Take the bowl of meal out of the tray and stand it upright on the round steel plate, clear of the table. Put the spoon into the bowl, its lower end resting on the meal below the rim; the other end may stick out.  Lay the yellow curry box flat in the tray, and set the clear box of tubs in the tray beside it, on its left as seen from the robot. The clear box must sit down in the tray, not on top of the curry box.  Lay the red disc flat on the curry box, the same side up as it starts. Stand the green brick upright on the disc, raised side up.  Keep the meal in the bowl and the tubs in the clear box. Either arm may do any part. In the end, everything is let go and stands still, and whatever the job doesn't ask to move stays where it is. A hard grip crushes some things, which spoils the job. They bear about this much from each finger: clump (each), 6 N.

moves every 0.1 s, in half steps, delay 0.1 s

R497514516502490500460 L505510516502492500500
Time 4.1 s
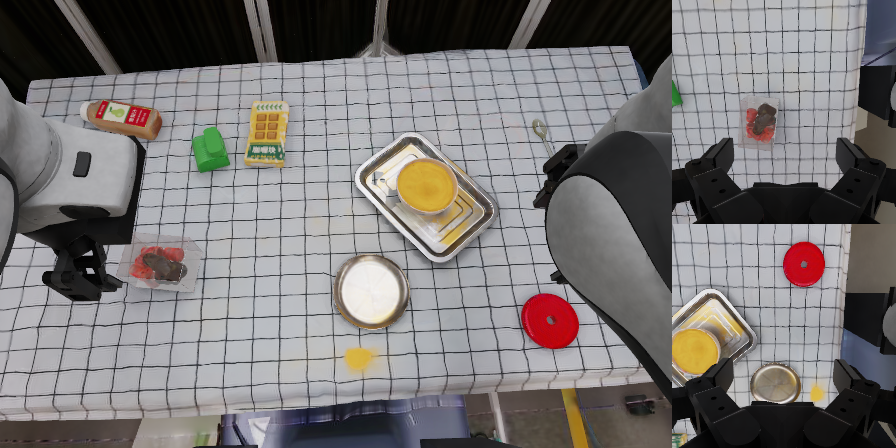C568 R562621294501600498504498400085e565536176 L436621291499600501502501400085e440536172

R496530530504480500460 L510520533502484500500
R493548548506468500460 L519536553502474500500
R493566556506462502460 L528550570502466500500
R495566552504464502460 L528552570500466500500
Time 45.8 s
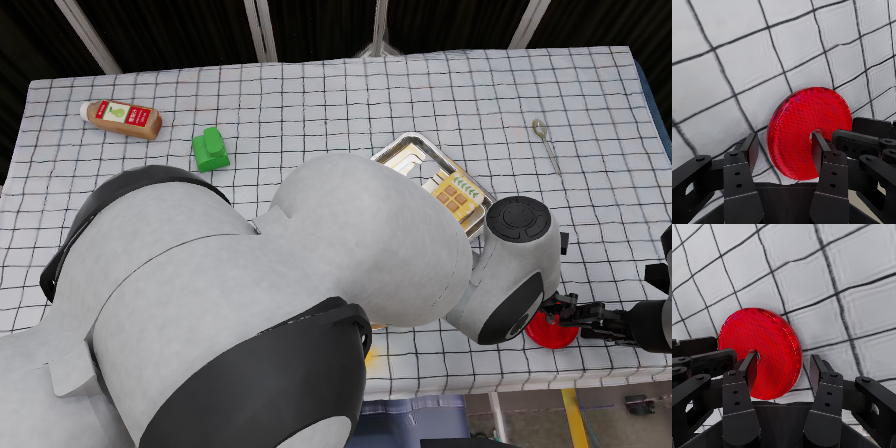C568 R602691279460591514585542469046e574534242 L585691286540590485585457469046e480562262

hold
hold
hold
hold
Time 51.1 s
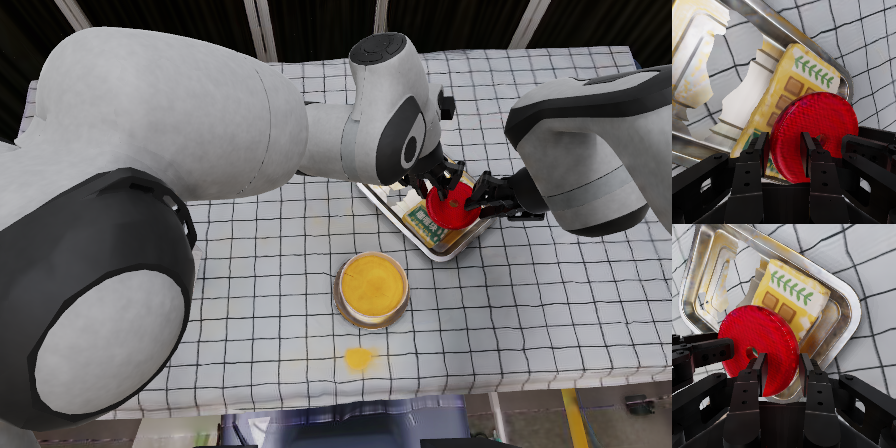C568 R561676329460591514586542470029e560534245 L543677337538592488587461471028e455556269

R486536533 L507530512494506494500
R488532529 L511526511494506494500
R490528525 L514524507496506494500
R493522524 L516520507496506494500
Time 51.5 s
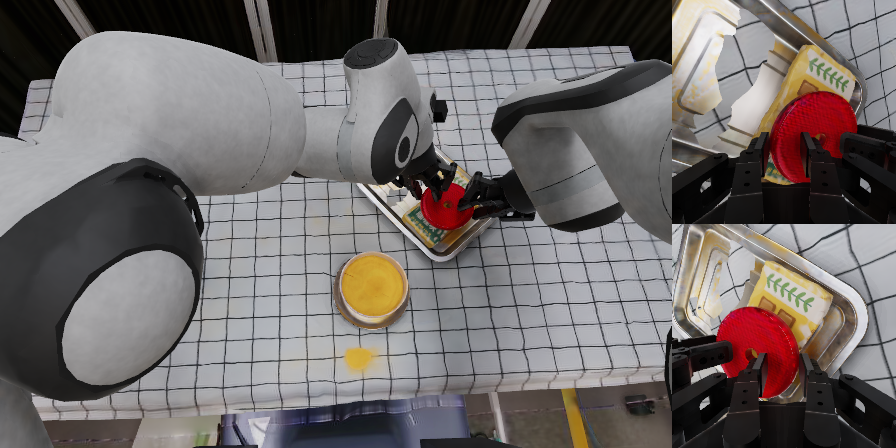C568 R559681330461591513585542469029e557537250 L542681338538592487587460471028e455559271

R493520524 L516518507498504494500
R493520524 L516520507498504494500
R493520524 L516520507498504494500
R495516524 L516516507498504494500
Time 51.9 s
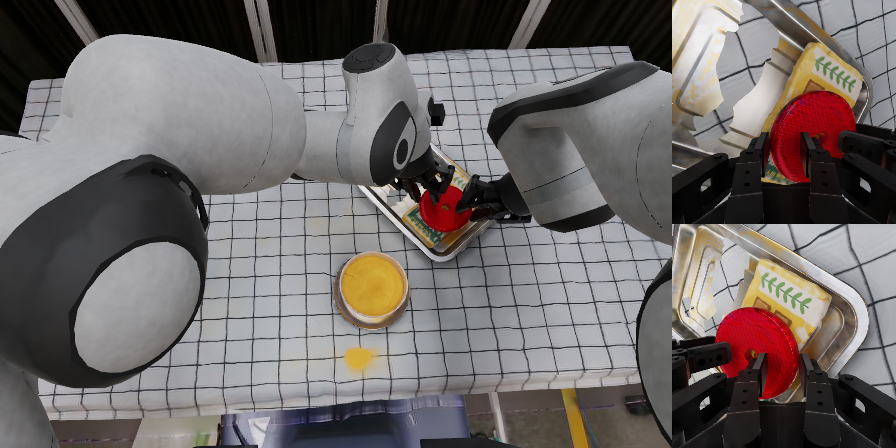C568 R559684330461591513585541469029e555538252 L541684338538591486587460472028e455561272

R495510524 L518512507500504494500
R495506524 L517508509500504494500
R495504522 L518506507500506494500
R493504522 L518506507500506494500
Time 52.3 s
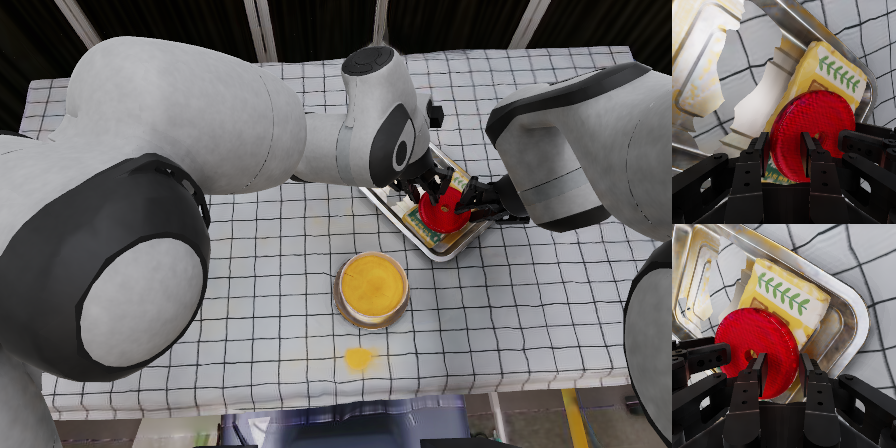C568 R559685330461591513586541469029e555539253 L541685338538591486587459472028e455561273

R493504522 L518506507500504494500
R493504522 L518506507500504494500
R493504522 L518506507500504494500
R495504522 L516506507500504494500
R495504520 L516506507500504494500
R501504518 L509506509500504494500
R507504516 L503506510500504494500
R513502513 L497504514500504496500
R521500511 L489502515500504496500
R527492510 L483494519500504496500
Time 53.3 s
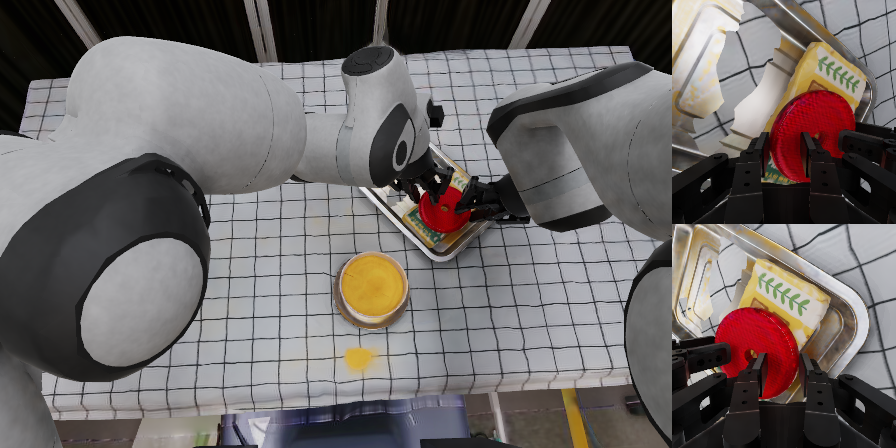C568 R559684330460591513585542469029e555539253 L541685338538591486587459472028e455561273

R532486508 L477488521498504496500
R532468508502500498500 L475468518498506496500
R530450508500496496500 L475450514498508496500
R541438517499492492500 L456434501498518498500
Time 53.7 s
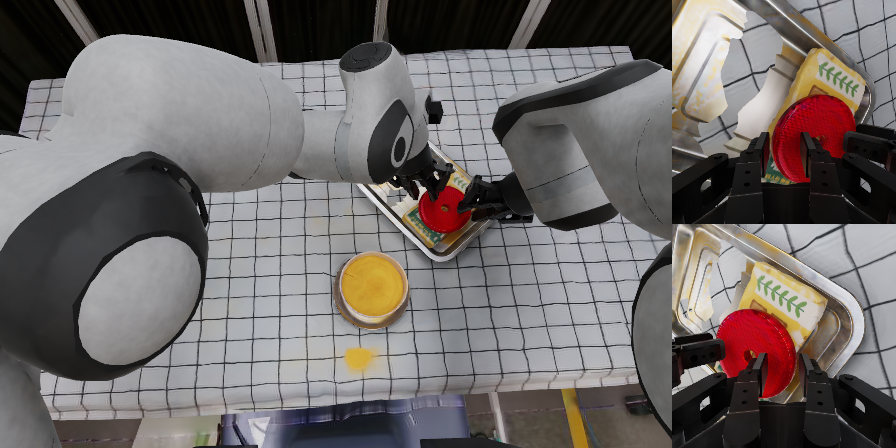C568 R560683331460591513586542470028e556539253 L541683340539591487587459471028e454561272

R553434525497488488500 L438422490498526500500
R554442527497490488500 L433430486498526500500
R568460536497488486500 L413442479498528502500
R579478543495486482500 L400458470500530502500
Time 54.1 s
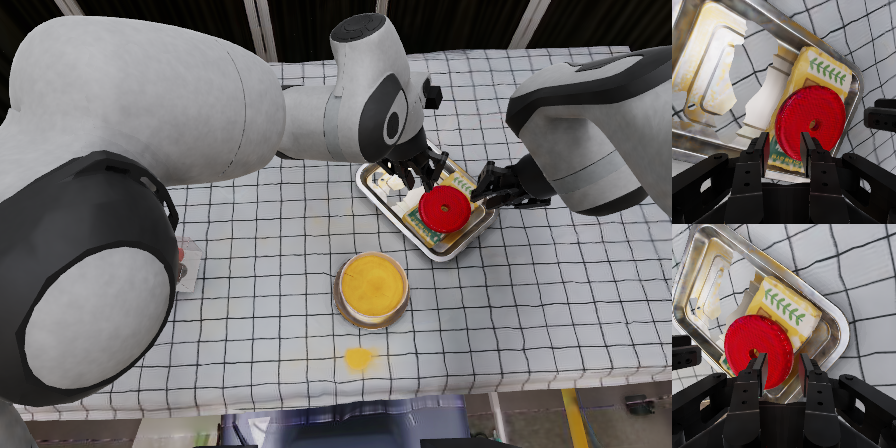C568 R565675333463592510589539477028e559536249 L536674340537592484584460463028e452556269

R591490552493484480500 L388466463500534504500
R581498547493490482500 L404474466498528502500
R587510550493488480500 L402478464500528502500
R591518552493486478500 L400480464500530502500
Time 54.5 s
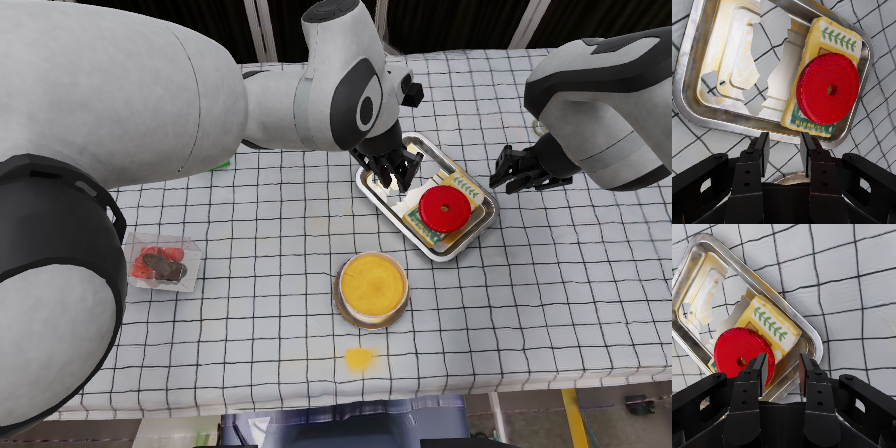C568 R573671339468594507593533485028e560537250 L524670338533592480579462452028e447551265

R599522556494482476500 L390482459500534502500
R587522550493484478500 L406482466500528502500
R593524552495482478500 L402482466500528502500
R597526554495480478500 L398482464502530504500
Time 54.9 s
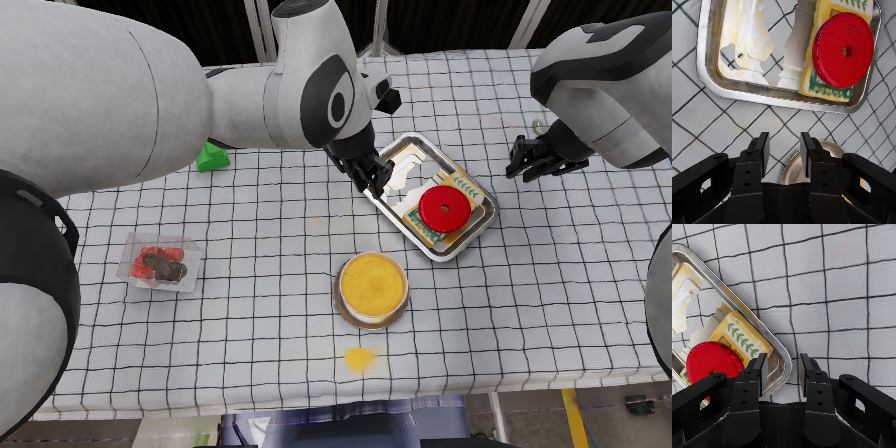C568 R583673345476597503597524493028e559541257 L511669334529593477572463442028e443547261

R605526559496478476500 L388482461502534504500
R591522552497482478500 L404484466502528504500
R593526554497480478500 L400484466502528502500
R593530554497478478500 L396484463502530502500
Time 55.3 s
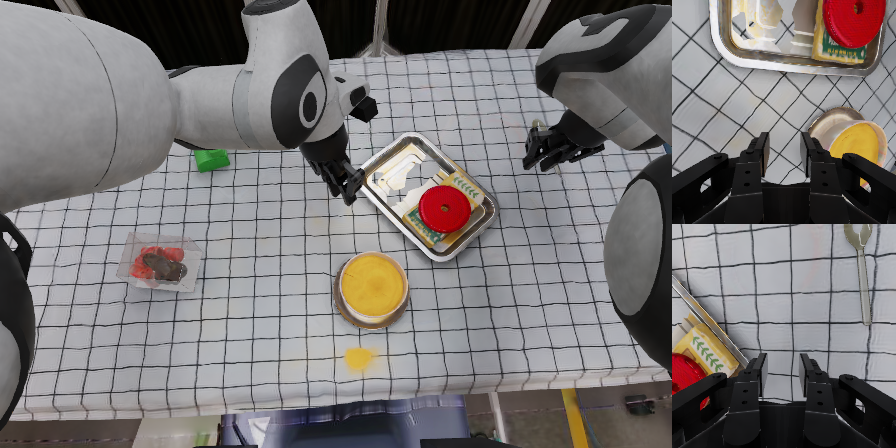C568 R592675351483599501599517500028e559546263 L501668331525594475566465433028e441544257

R601532558498476476500 L388484459502534504500
R587530550497480480500 L402484464502528504500
R577534545499482480500 L400482466502530504500
R566538540499482482500 L396482463502532502500
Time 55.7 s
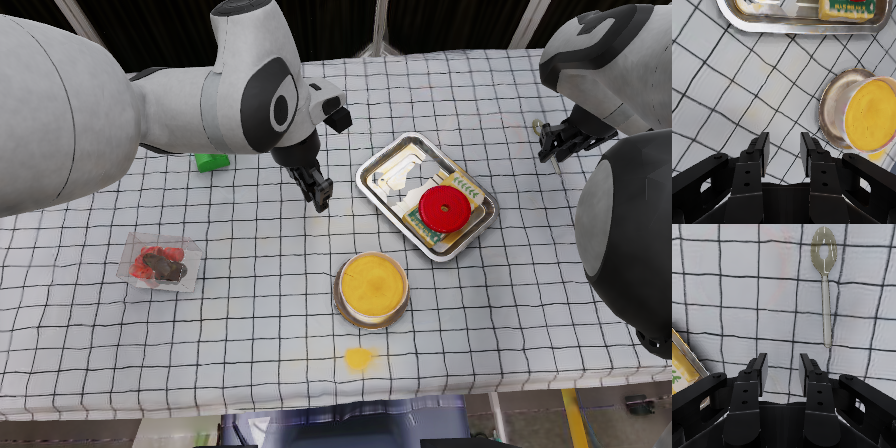C568 R601678357491600500599509510028e559551269 L489667328520594474557467425028e439541253

R564542540501482482500 L386482461502534502500
R556536536501486484500 L402484466502528502500
R548526529501490486500 L398482466502528502500
R541516523503494488500 L396482463502530502500
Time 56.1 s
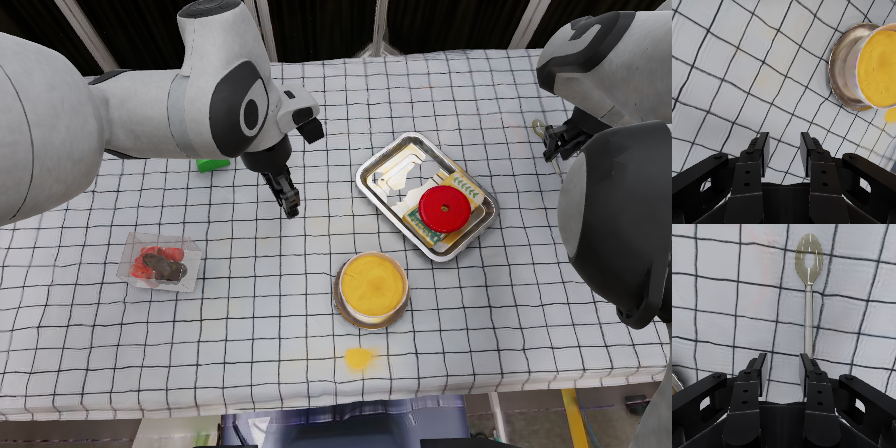C568 R606682360495600499599505516028e560555273 L477666325516595474547469417028e438538248

R535510520503496488500 L390482459502532502500
R533506518503496490500 L404482464502526502500
R531506516503496490500 L402482462502528502500
R527506514502498492500 L400480462502530502500
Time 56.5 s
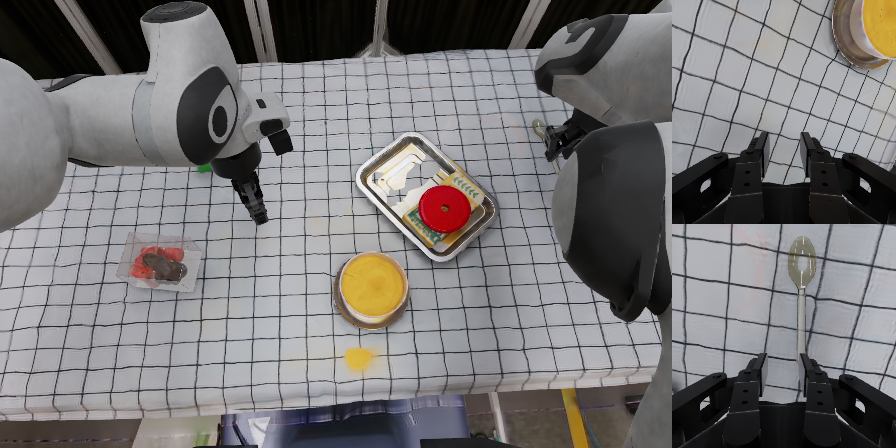C568 R608683361497600499598503518028e560557275 L465666322511596474537472412028e437535243

R517506509 L392480459502534502500
R510504505 L406482462502528500500
L404482462502528500500
L400484460502530500500
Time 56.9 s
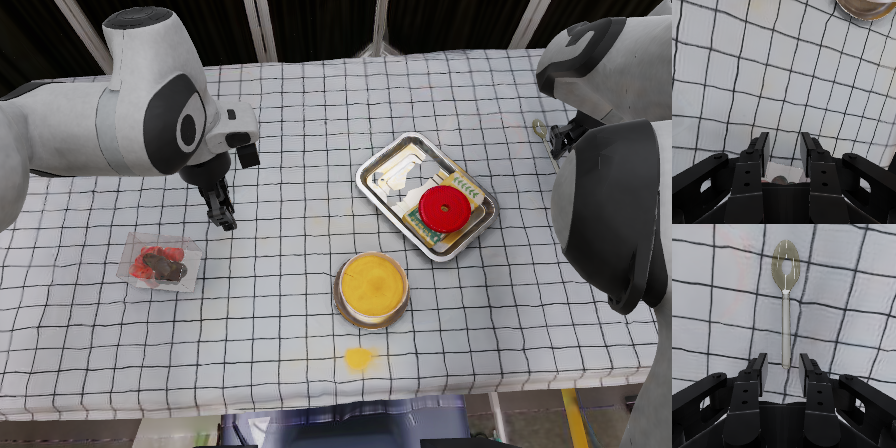C568 R611684362500600500598500519028e561558276 L453664319507597475526474407028e437533239

R496498500 L394484459502532500500
L410486464502526500500
L410488464504526500500
L414490467504528500500
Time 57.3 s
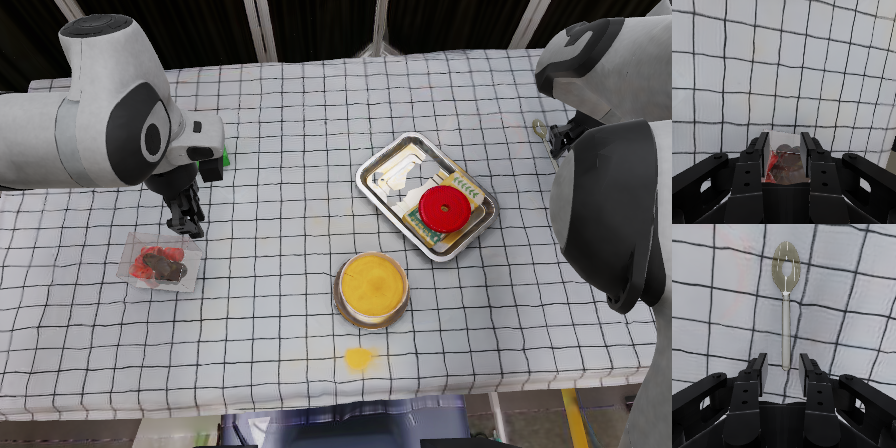C568 R611684363500600500598500519028e561558276 L441664315503597475514475404028e437532234

L416492469504528500500
L422494471504524498500
L435494474504520498500
L445500477504518498500
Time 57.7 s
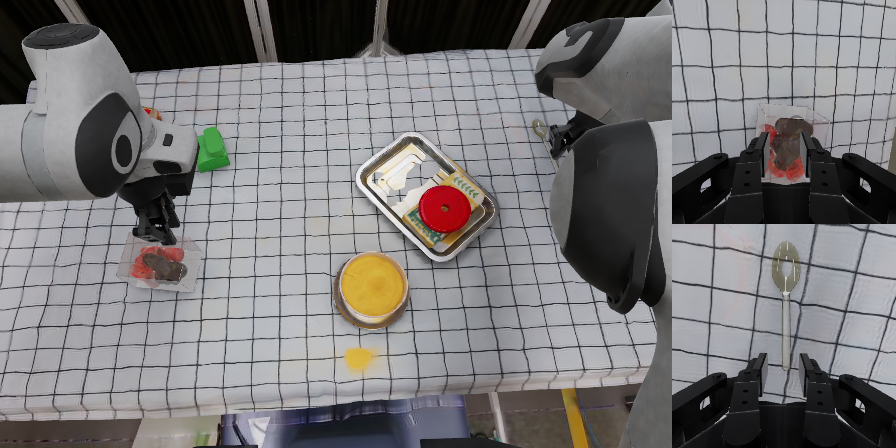C568 R611684363500600500598500519028e561558276 L431663313500597476504476403028e436531231

L455502479502516498500
L461504482502514498500
L463504484502512498500
L465504484502512498500
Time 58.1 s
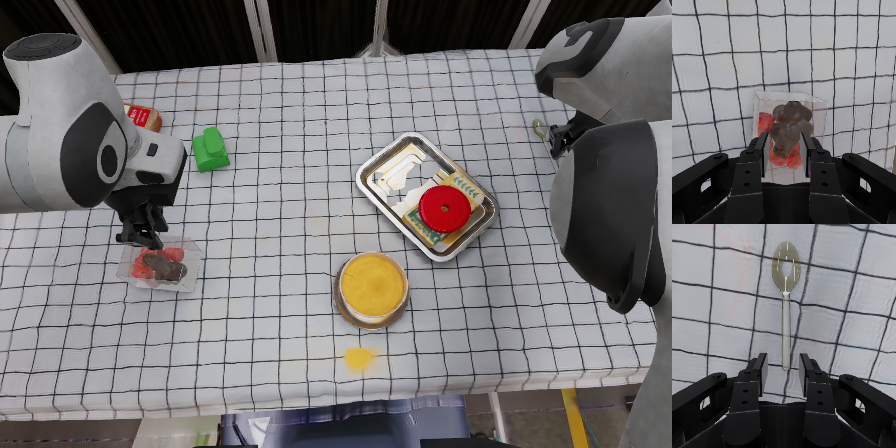C568 R611684363500600500598500519028e561558276 L427664311499597478498478403028e436531231

L465504484502512500500
L465506484502512500500
L469504486502510498500
L473500486500508498500
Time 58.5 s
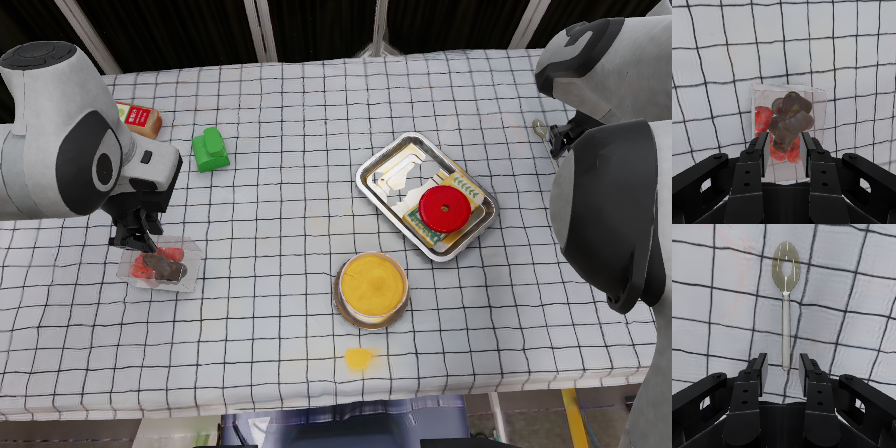C568 R611684363500600500598500519028e561558276 L424666310498598479494479403028e436531230

L477498489500506498500
L481496491
L483496491
L483496491
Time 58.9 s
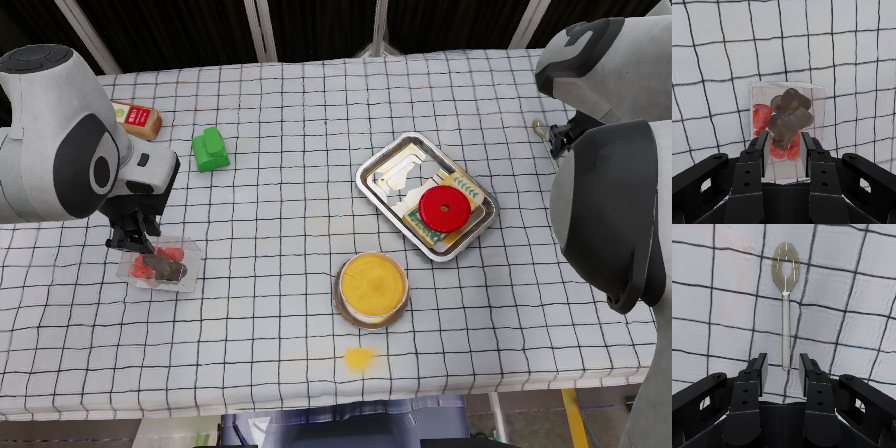C568 R611684363500600500598500519028e561558276 L423666310498598479493478403028e435531230

L483496491
L489496491
L494496494
hold
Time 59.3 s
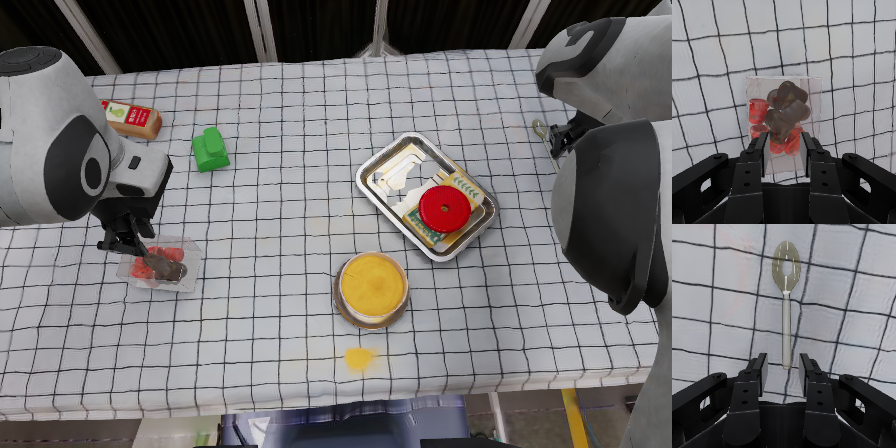C568 R610684362500600500598500519028e561558276 L421666309498598478491478403028e435530230

L504498500
L504500500
L504502502
L506502502
